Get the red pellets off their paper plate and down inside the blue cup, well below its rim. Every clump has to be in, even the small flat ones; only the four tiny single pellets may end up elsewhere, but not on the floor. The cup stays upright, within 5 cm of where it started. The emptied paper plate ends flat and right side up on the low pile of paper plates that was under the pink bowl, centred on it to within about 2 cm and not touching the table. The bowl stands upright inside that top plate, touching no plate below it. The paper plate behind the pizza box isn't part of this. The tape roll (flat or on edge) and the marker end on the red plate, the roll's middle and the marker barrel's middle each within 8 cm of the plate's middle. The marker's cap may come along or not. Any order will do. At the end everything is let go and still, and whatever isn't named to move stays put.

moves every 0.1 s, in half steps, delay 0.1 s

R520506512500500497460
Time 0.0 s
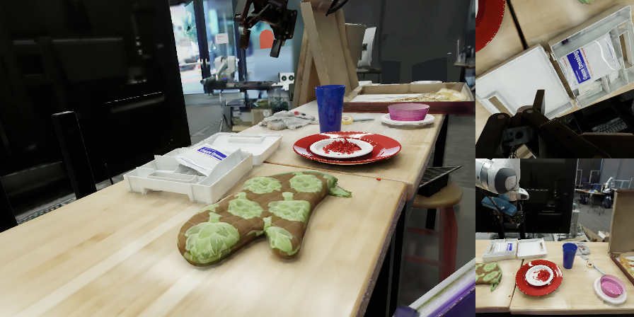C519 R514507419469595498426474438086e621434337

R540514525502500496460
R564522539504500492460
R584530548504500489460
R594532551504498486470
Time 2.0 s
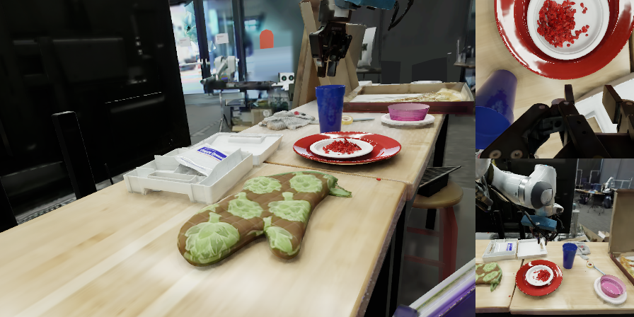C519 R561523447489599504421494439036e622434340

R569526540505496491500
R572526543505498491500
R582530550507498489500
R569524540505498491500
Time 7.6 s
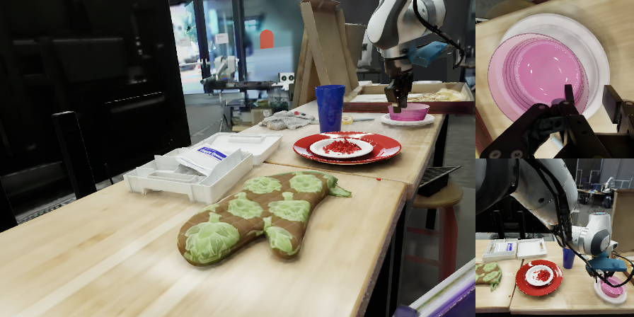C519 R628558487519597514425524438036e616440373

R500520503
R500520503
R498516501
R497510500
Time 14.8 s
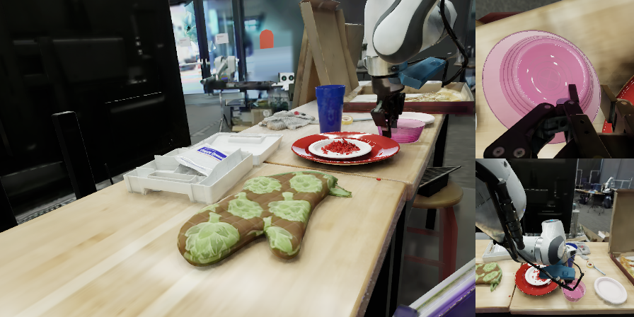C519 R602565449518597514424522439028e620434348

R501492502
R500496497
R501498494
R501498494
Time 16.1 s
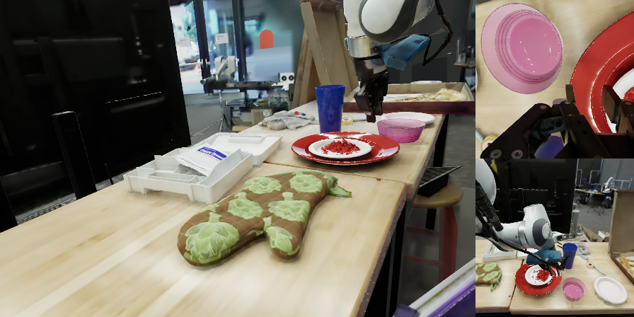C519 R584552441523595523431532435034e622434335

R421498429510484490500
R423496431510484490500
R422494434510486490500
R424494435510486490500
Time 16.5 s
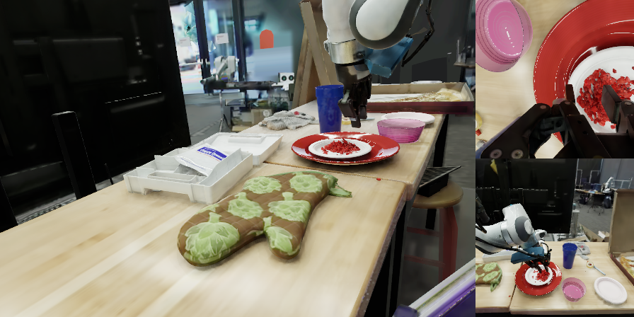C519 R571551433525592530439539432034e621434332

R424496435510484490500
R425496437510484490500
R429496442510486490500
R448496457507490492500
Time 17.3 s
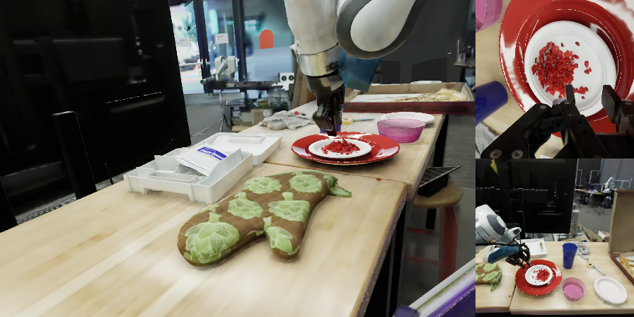C519 R556552421528587541450550430034e618435331

R472524484499496498500
R476524489
R481524492
R483526495
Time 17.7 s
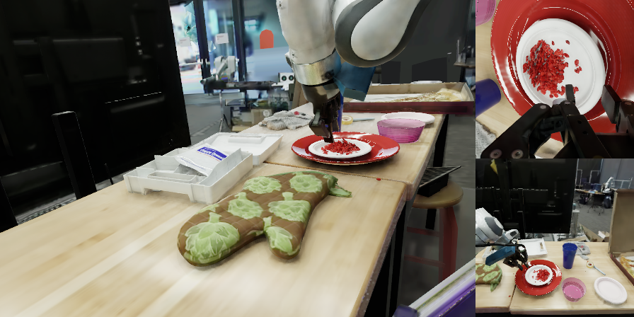C519 R554554420529586542451551430034e617434333

R483528495
R483528495
R483524495
R485518497
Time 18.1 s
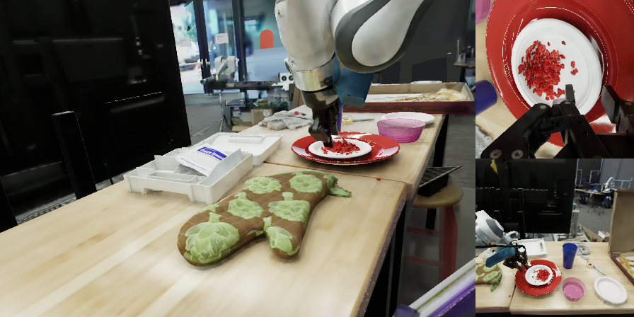C519 R554557420530586542451551430034e615434335

R486514496
R488510497
R488508497
R489506499
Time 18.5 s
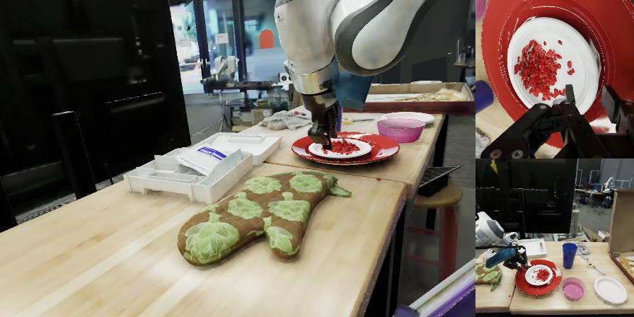C519 R553558420529586542451551429034e614434336

R493504498
R496502498
hold
hold
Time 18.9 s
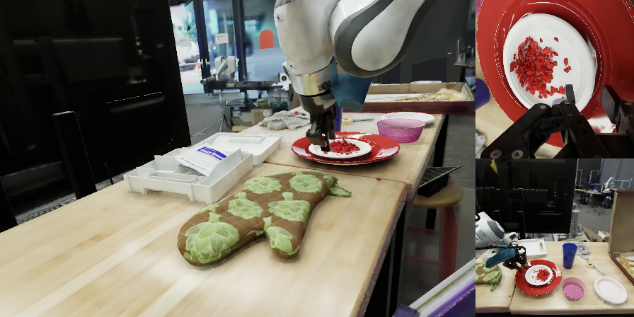C519 R552559419528587541451550429034e614434336

hold
R505504493500492497500
R509508488500484497500
R512522493500484497500
R518534496499486498500
R520538502499492498500
R522538508
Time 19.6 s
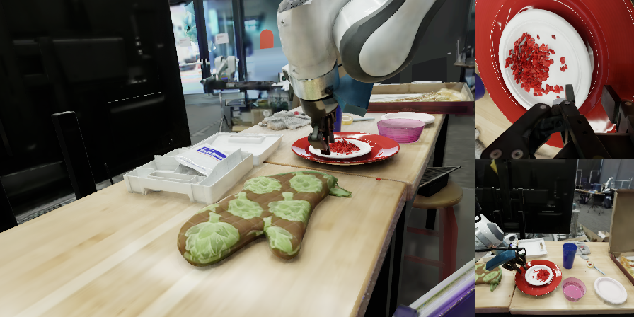C519 R552562419526586544456551426034e613434337

R521532514
R521528514
R521524514
R520528512
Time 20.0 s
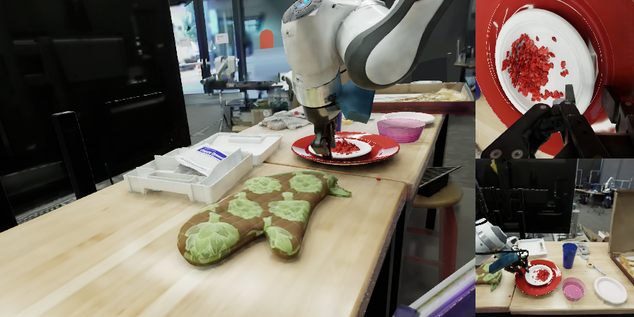C519 R554565421526586544457551426034e612434339

R518524506
R514522502
R510520497497500502466
R509516495498500501466
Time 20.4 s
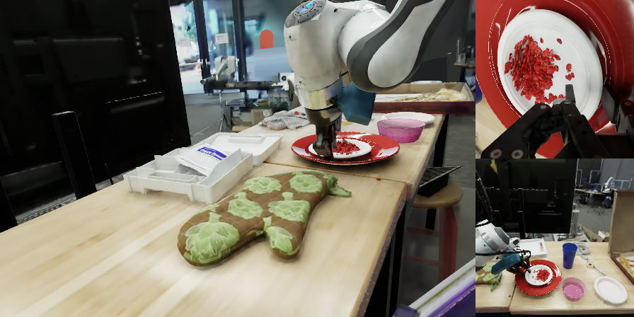C519 R555566423526586544457551426031e611434341

R509514495498500501469
R510510497500500500478
R510504500500500500487
R509504498498500501488
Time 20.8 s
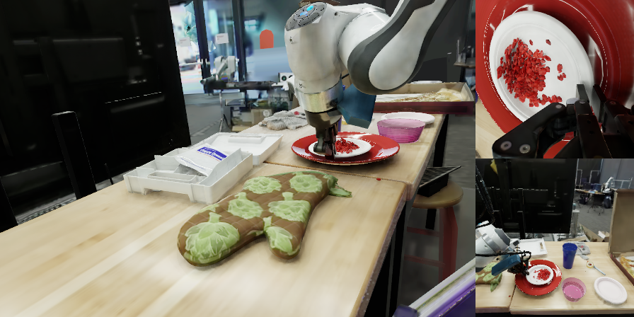C519 R555567422526586544457551426011e611434341

R509504498498500501488
R509504498498500501489
R509504498
R509504498
R509504498
R509504498
R509490495
R508476494
R502464486
R497452477
R488448459499502498490
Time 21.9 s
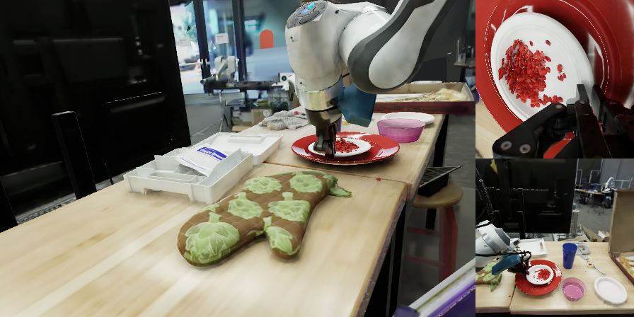C519 R554565422524587543455549426011e612434339

R483446442
R477452429501502494490
R472456423501502494490
R472464423499504496490
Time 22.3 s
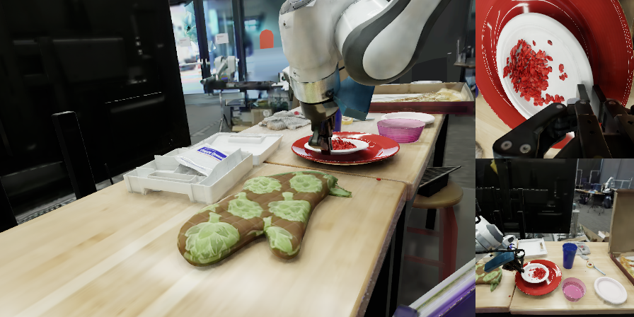C519 R550561414524587543455549426010e614434336

R476472430499506496490
R481476444500506497490
R483480452500506497490
R485480458500506497490
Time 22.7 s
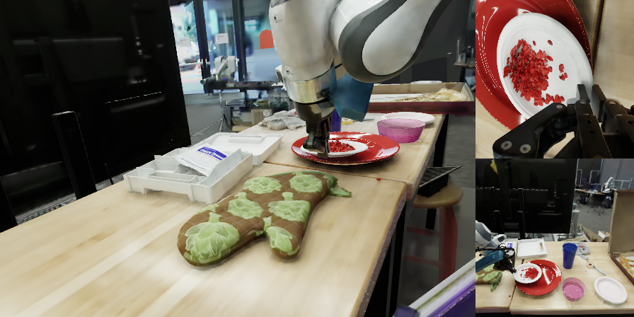C519 R546560406525587543454549426010e615434333

R487480461499506496490
R488480466499506496490
R493480475499506496490
R495482481499506496490
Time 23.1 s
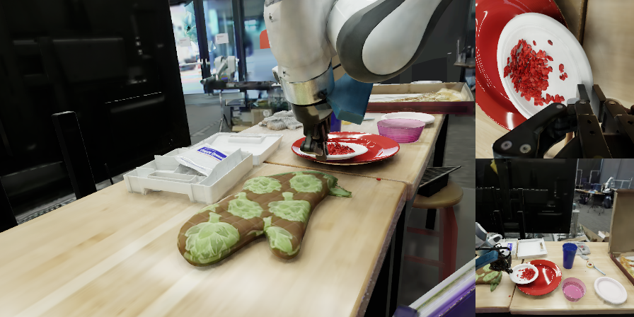C519 R544560403525587543453550427010e615434332

R498482484499504496522
R499484486499504496522
R499484486499504496521
R499484486499504496513
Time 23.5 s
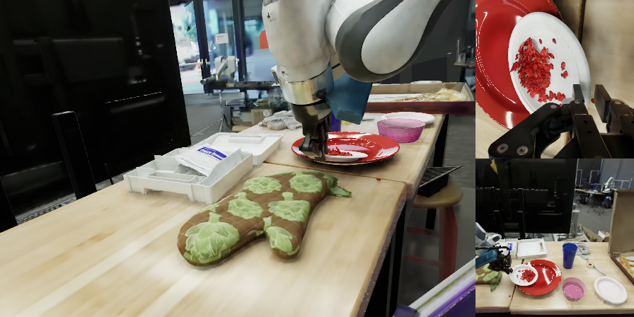C519 R544560403526587543453550427028e615435332

R497486487
R498490491
R502494496
R503498500
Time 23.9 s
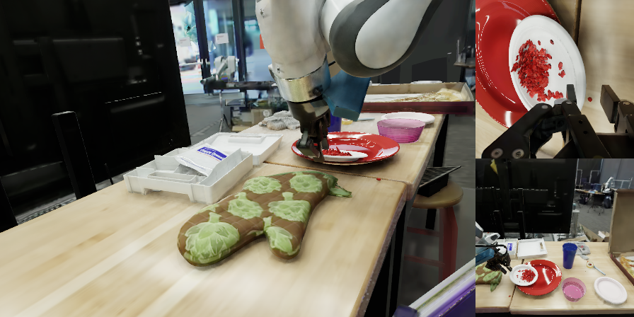C519 R543558401528586542453551428032e616435332

hold
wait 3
R501502504512502493500
R499504508523504484500
R494504515535506477500
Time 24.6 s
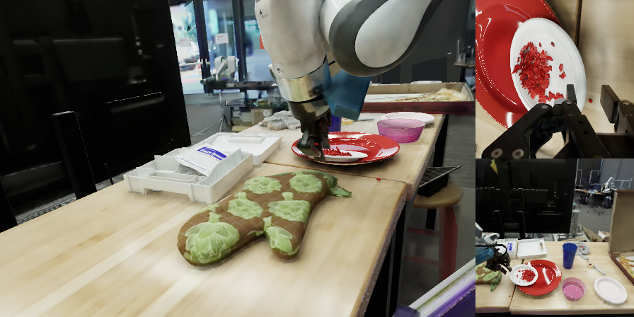C519 R545557401531584545454554430032e614435332

R485510520542508472500
R477516523540510473500
R473520524536510474500
R472524522522506485500
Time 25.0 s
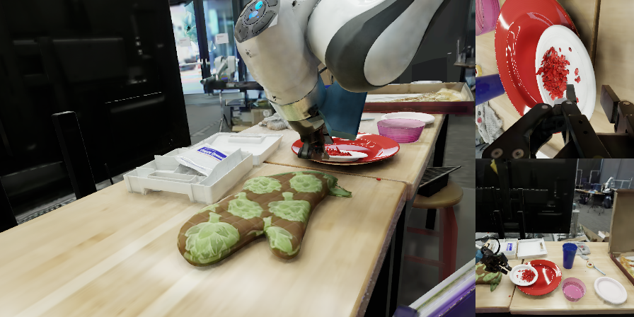C519 R546556401544567560461574446032e607435337

R472524519512504493500
R478520517
R482512516
R484508512
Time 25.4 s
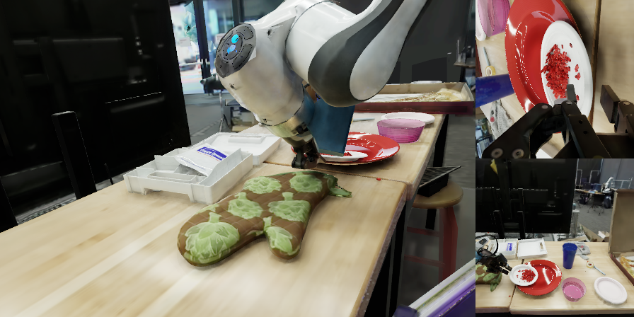C519 R544558402548563561462578450032e601436344

R486508511
R489508509
R492508506
R497506502
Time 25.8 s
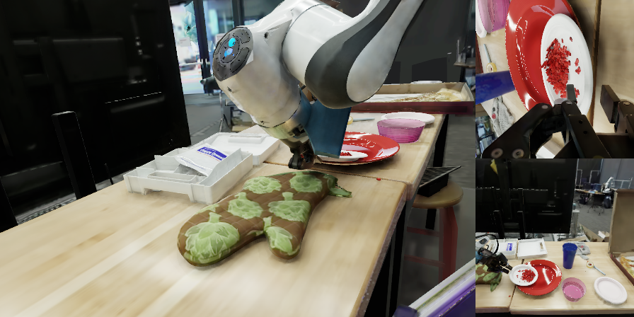C519 R543558404547562562462578451032e599436346

hold
hold
hold
hold
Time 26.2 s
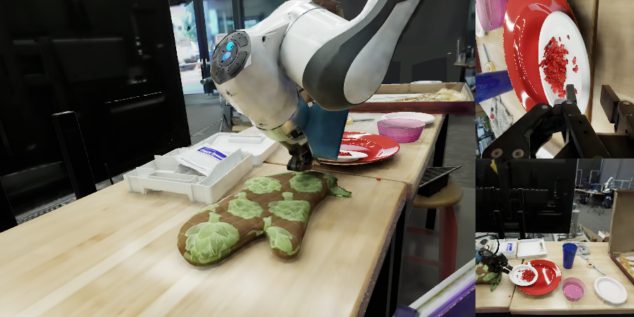C519 R542559404547562562462578451032e599437347

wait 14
R509508505
R514514512500500497500
R513512510
R512514516
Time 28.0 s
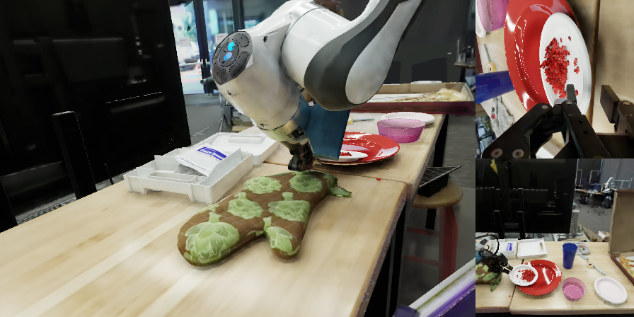C519 R543559404548562562463579451032e599436346

R512516519502500499500
R512520519504500499500
R508518517
R507522515
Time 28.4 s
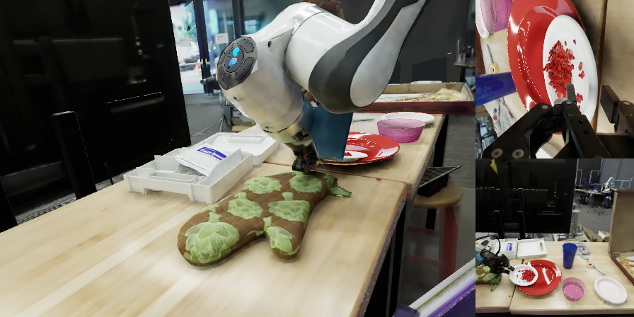C519 R545560406549560564464580452032e599437347

R507524515
R508524517502500499500
R506524513
R501522512
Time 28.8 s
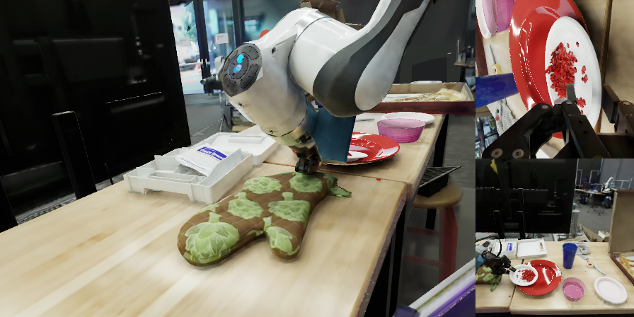C519 R547561407549559565465581453032e598437347

R499518508
R498516507498502501468
R498514507498502501468
R498514507498502501471
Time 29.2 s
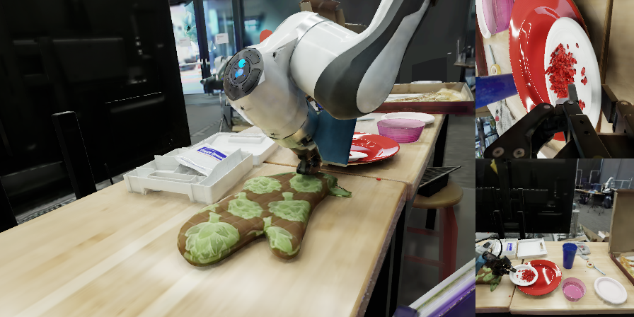C519 R547561407549558564465581453020e598437348

R497514505498500501480
R494510505498500501489
R492506503500500503493
R491504502500500503493
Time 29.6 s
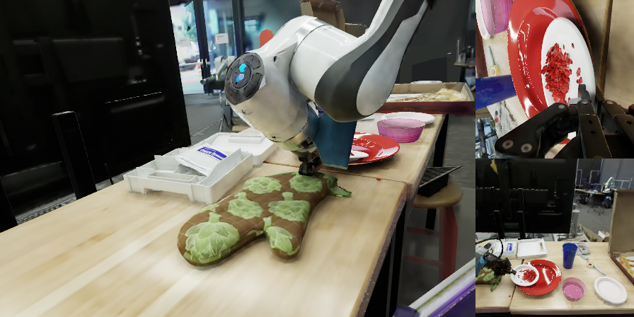C519 R548563408550558564465581453007e597437349

R493504501498500501493
R493504501
R494504499
R494502499
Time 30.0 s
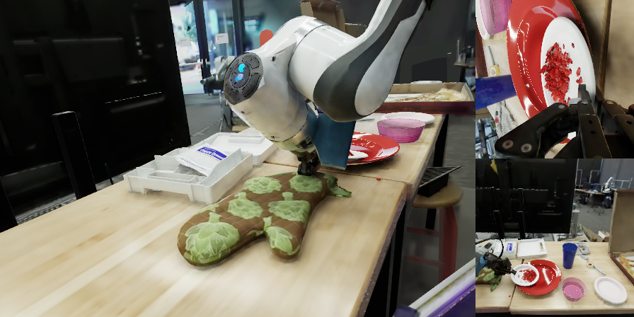C519 R547563408549558564464581454007e597437350

R496502498
R496502498
R498502497
R498502497
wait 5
R499480498
R499456498
R498428514498500501493
R501402527498504501493
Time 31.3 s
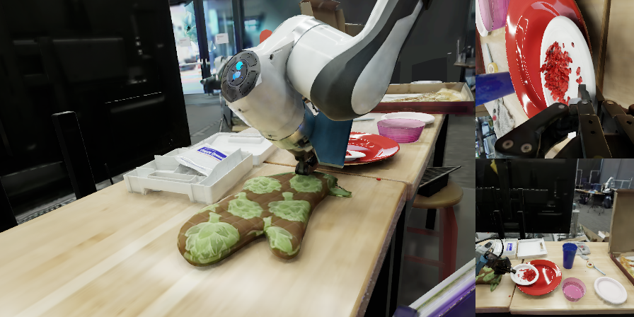C519 R545562408548560564465580451007e598437349

R507384558500508503493
R510380581500512503493
R513382597497514502493
R511390601496516501493
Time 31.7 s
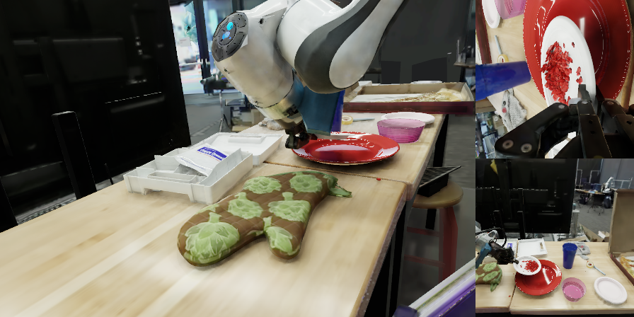C519 R542546421548562562462579451007e602436346

R510396599494516502493
R507398596494516502493
R507398593493518501493
R503400592492518499493
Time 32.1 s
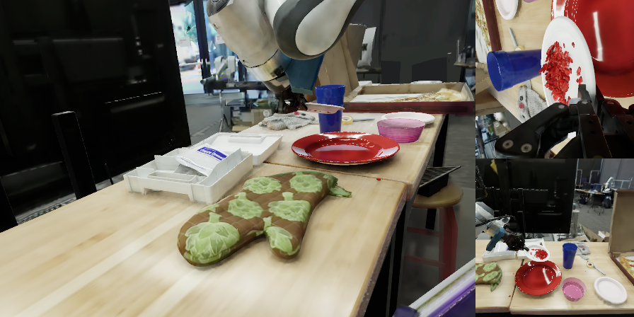C519 R541534436548564559458576451007e603436348

R507406589490518500493
R508414591488518501493
R521432578485516504493
R530446563482514506493
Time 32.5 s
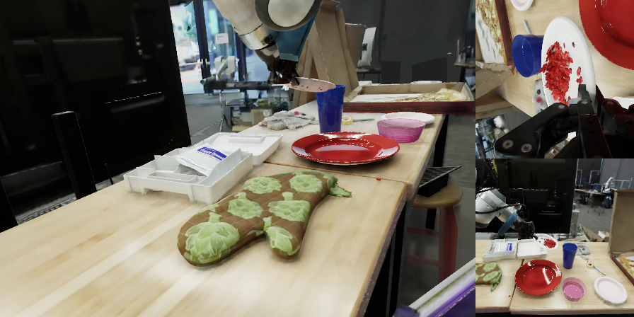C519 R540521453549569554452573451007e603436353

R530464535484510505493
R531474524484508505493
R530482515485506507493
R530484512485504510493
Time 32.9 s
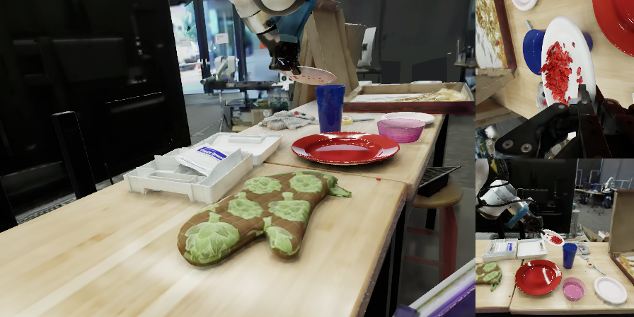C519 R544518460548574548449568447007e603437355

R529486511486504508493
R528486506489504509493
R526484500491504507493
R525484496491504507493
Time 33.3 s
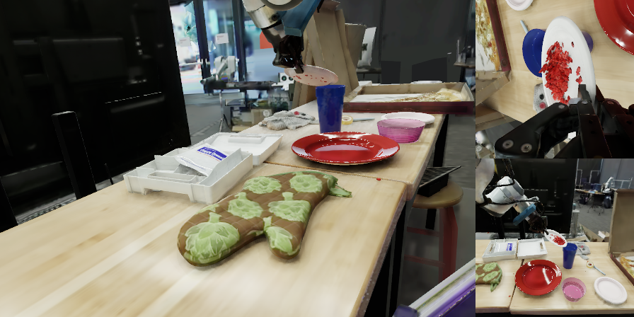C519 R546519463545577545446564445007e603437356

R525484496491502507493
R526484495492502506493
R525482493492502506493
R521482488494504502493
